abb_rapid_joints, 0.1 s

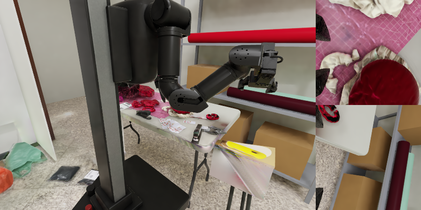R joints 3 -7 -48 -129 32 47 93, 374 -456 247, 76 28 -59, 35 -94 0, 92. L joints 1 1 -27 -113 -92 77 -94, 343 120 60, 23 -19 -95, -66 -75 0, 45. Camera -487 -668 468, 65 67 -36, 72 -70 0
T_ROB_R: MoveAbsJ [3.1,-7.2,-47.6,-128.9,32.5,47.4,92.5], vmax, fine, tool0;
T_ROB_R: g_MoveTo 92.4;
T_ROB_L: MoveAbsJ [1.2,1.2,-26.5,-113.1,-92.4,77.0,-94.4], vmax, fine, tool0;
T_ROB_L: g_MoveTo 44.8;

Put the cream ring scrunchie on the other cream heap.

T_ROB_L: MoveAbsJ [1.4,0.7,-26.7,-112.4,-90.1,77.2,-91.5], vmax, fine, tool0;
T_ROB_L: g_MoveTo 45.5;
